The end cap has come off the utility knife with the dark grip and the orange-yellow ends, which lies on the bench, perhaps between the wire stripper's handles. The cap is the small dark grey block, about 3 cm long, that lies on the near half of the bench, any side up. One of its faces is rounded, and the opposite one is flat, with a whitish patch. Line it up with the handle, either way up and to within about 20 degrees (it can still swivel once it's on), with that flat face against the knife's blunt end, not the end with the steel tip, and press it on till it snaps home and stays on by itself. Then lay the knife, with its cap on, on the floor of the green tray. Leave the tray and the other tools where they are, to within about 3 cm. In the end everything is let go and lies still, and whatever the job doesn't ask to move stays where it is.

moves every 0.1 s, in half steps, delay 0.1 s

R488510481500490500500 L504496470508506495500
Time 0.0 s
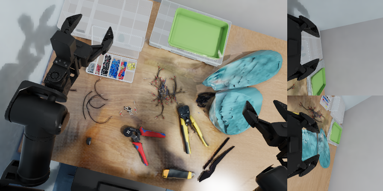C580 R613658272498560580600498504093e574650161 L479653334534525591593504464093e434651192

R478522463498480499500 L510492441515512490500
R480532448496478500500 L506504424515514490500e440488422
R488522462498484499500e522492443 L502506447509508494500e439486454
R487520464498484499500e527488439 L504508447509510496500
R482524456497480498500 L514496434514514492500
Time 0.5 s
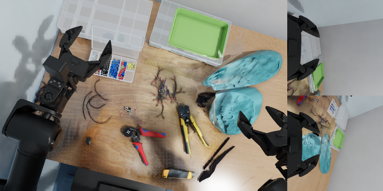C580 R607662264484560578598497522093e575649151 L481649320544509589590502456093e425649180

R480530448497478498500 L510504425512514491500
R487524464497486498500 L503506448509508494500e457480467
R486524461496484500500e520482451 L502510450509508496500e454478472
R477524456498476499500e525478443 L511512435513514498500
R482534445497476498500 L514520422514514497500
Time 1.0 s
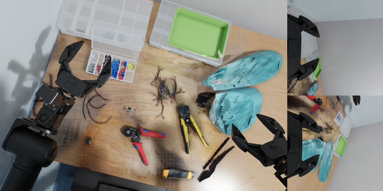C580 R602667254471561574592496540093e578646138 L483648304553495585585502447093e418645169

R476536443496476500500 L511530427511510509500
R476534443496474500500 L512540430506506520500e470474465
R476534446496476500500e518474455 L513536433507504523500e465472469
R478534447496476500500e520472456 L515536432509506524500
R476534446497474498500 L515540432509504524500
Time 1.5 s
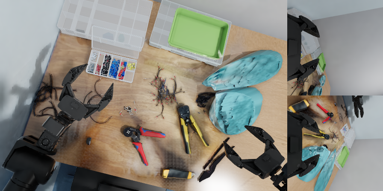C580 R594674241455562564580496560093e581641127 L486655287559496581580521443093e413639160

R476532446497476498500 L514542434509504524500
R475532445496476500500 L514544434507504523500
R475532445496474500500 L511542435506504525500
R475532448496474500500 L511542435506504525500
R474532447496474500500 L513538433509504524500
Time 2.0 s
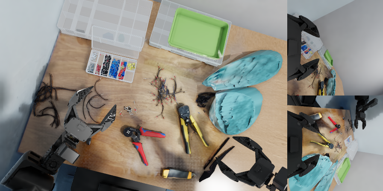C580 R588682228442564550563497577093e584636121 L489665271561502579571543444093e410633151

R474532447496474500500 L513538433509504524500
R473532448496476500500 L511540435507504523500
R473530448498476499500 L511540435507504523500
R472530446498474499500e528474484 L513540433507504523500
R472532446496474500500e533472487 L513540433507504523500
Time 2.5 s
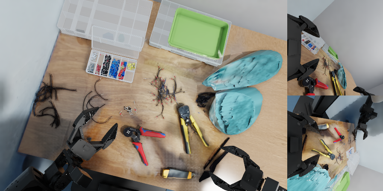C580 R581688216433565535544497590093e587632118 L492675255563509577557563447093e409628144

R471534440494472499500 L510540436509504524500
R470532442496472500500 L507538441509502524500
R476528451497476501500 L508532449506502520500
R487518471497486501500e529480499 L507518469503502511500e491488495
R488514477498488499500e532476498 L502510485495502509500e486488501
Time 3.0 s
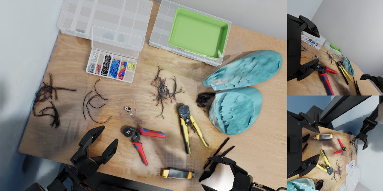C580 R575695204428566520525499597093e592628117 L494683243562515577543576451093e410623139

R486514473498486499500 L502506489492504509500
R484516472497488501500 L502504489491504506500
R490514478498490499500 L500504493494502506500
R493510481498492499500e518486501 L498504496497502505500
R493508484498494499500e521484501 L498504496495502504500
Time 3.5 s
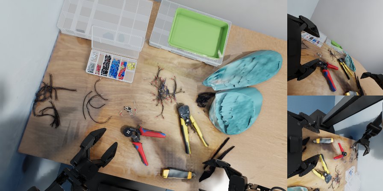C580 R572698199427567512516499599093e596626117 L494684241563523574537575445093e408621138

R495508485498494499500 L498504496495502504500
R494506487497494501500
R496506488497494501500 L499502497498502503500
R495506490500494500500 L498504496497502505500
R496504495
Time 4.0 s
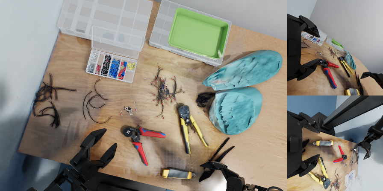C580 R571699196426567508511500599093e599624117 L494685240563528572534574442093e407620138

Re511492502
Re511492502
hold
hold
hold
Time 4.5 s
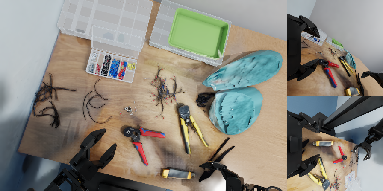C580 R571699196426567508510500599093e600623117 L493685240563528572533574442093e407620138

hold
L500502500e503500499
L501506503498502503500e503502499
L501512505493504508500e505504499
L501512510491506511500e507506500
L498514511492508514500e510508499
L494518513489510514500e512510500
L488522512485510517500e512512500
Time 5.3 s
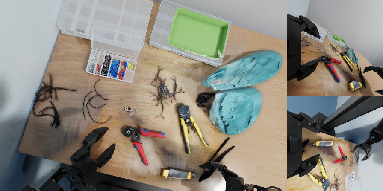C580 R571699196426567508510500599093e600623117 L493691240565542563519571433093e408621137

L481520512485510521500e513512501
L476520509482510522500e514512499
L468518506480510521500e516512500
L461516502479510523500e516512500
L456514499478508524500e516512500
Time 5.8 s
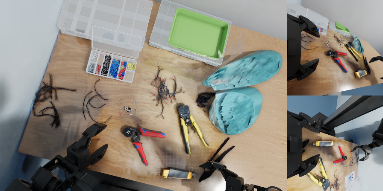C580 R571699196426567508510500599093e600623117 L486698239560566546497559419093e411623138

L454508495479506523500e516512500
L451504489479504520500e514510499
L448500485477504519500e514510499
L449496483477502519500e513510501
L452492483480502518500e513510501
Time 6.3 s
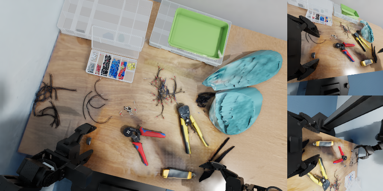C580 R571699196426567508510500599093e600623117 L473700234547585525483537409093e415626138

L459490480482502515500e512508500
L464488483484500511500e512506500
L470490484488498509500e510506499
L478492489491498506500e508504498
L488494493495500504500e504504500
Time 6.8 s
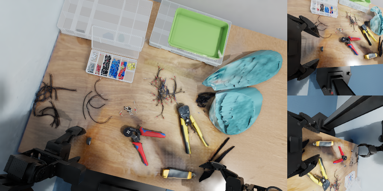C580 R571699196426567508510500599093e600623117 L464698228538592512479521405093e417627138

L497496501e503502502
hold
hold
hold
hold
R477514503500500500481 L506514506493502500479
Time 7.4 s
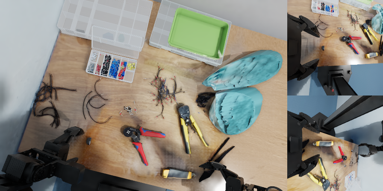C580 R571699196426567508510500599093e599623117 L464698229537592512478521405093e416628140

R455526505500500500481 L510528511487506502479
R462516505502500501484 L507520511492504502482e465516547
R468514506502500501475 L506520509492504502471e458512550
R468520506500500500480 L508524502489508503477
R466516505499500502485 L509522505490506501483
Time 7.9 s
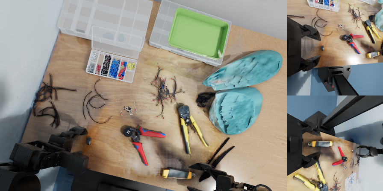C580 R562705197426567507510500599061e597626117 L465703230535594501475511404057e412632148

R477516507502500501493 L509522505495504501493
R484518507 L505522503e484502518
R486518503 L504522500e483498513
R491510504 L501514498
R493510503 L501512498
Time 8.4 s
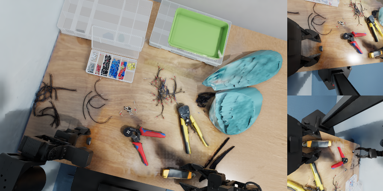C580 R558709197426567508510500599054e595628118 L467708231535594498473508404051e410635153

R495510504 L500512500
R495512504 L503514499
R497510505 L503512499
R496510502 L503512499
R496508502 L501512498
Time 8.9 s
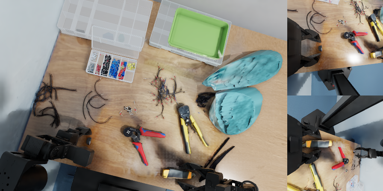C580 R558712197426567508510500599054e594629119 L467711231535594498473508404051e411635154

R498504503 L501506498
R500500504
hold
hold
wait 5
R500500500500500500460 L500500500500500500460
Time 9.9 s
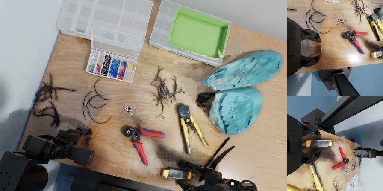C580 R558712198426567508510500599054e594630120 L467712231535594498473508404051e411635154

R500500500500500500460 L500500500500500500460
R500500500500500500460 L500500500500500500460
R500500500500500500469 L500500500500500500473
R500500500500500500469 L500500500500500500473
R500500500500500500469 L500500500500500500473
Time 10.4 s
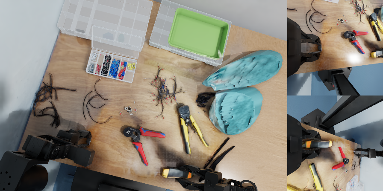C580 R557712198426567508510500599032e594629119 L467712231535594498473508404028e411635153

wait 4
R497470510504500498490 L505478508508496495490
R490440520507500497490 L511454513517492491490
R478440536510500495490 L522454518517492491490
R469458547513500494490 L533464520512494491490
R470472542511500497490 L531476519509494494490e499500502
R467480548511500497490 L536482522508494495490e500508512
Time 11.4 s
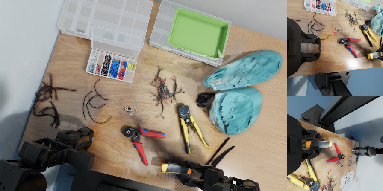C580 R553702206429569514511492599032e592630118 L472703236541591512480522404028e413634150

R461484556512502496490 L544484524508498495490
R454480561512502496490 L552482529509498494490
R457480560512500496490 L551484531508496495490
R456480562514500497490 L554484530506496494490
R457480563514500497490 L555484529507496492490e512520531
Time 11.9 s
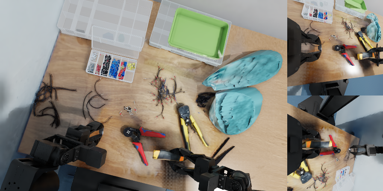C580 R544699221433571522512481598032e588635123 L483699243543588519483529406028e416638154

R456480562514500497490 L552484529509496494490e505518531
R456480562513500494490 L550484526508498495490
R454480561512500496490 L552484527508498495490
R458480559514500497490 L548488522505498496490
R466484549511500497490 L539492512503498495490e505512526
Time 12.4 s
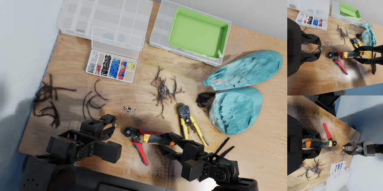C580 R534695236437572530512470595032e584641131 L495695250545585526487536408028e421643159

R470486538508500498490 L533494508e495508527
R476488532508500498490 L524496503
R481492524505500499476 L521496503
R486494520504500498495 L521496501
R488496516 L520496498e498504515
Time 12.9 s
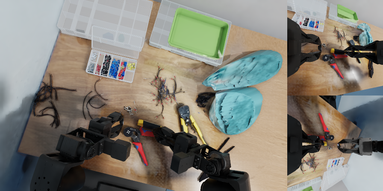C580 R529693244439571535511465593000e581644136 L501694251546584527487537408028e422645164

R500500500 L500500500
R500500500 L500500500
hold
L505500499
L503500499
